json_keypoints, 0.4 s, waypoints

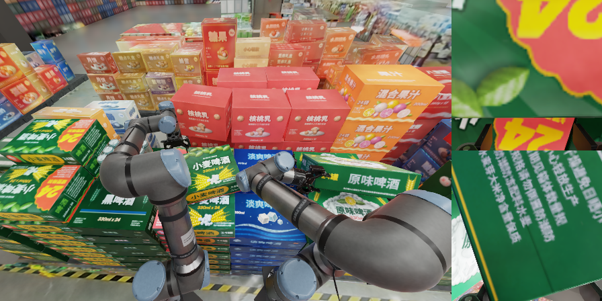R 346 -464 1174, -9 -96 -26, 21 -27 94, 88. L 629 262 1094, -14 -4 -99, -25 97 -1, 87. Camera -120 -32 1865, 71 2 -71, -1 -100 -3
{"right": {"points": [356.0, -348.4, 1205.9, 334.6, -449.1, 1123.9, 356.8, -478.6, 1225.0]}, "left": {"points": [645.7, 267.4, 1212.9, 615.9, 314.2, 1093.8, 642.5, 210.6, 1094.5]}}

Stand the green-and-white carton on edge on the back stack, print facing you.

{"right": {"points": [382.8, -365.5, 1269.3, 377.1, -459.8, 1178.0, 420.9, -491.3, 1270.8]}, "left": {"points": [645.9, 266.9, 1212.8, 616.9, 314.2, 1093.7, 642.0, 210.2, 1094.3]}}
